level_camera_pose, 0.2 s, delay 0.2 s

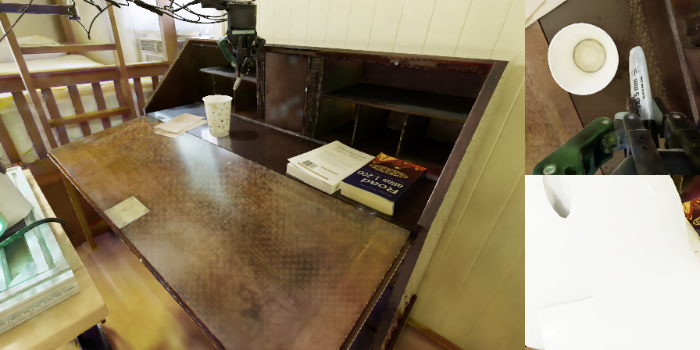R -58 122 807, -4 99 10, 89 -1 46, 19. Camera 309, 0 49 87, 100 -1 0
R486531452496599510589499546019

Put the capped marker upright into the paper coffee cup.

R478523446522593472579500561000
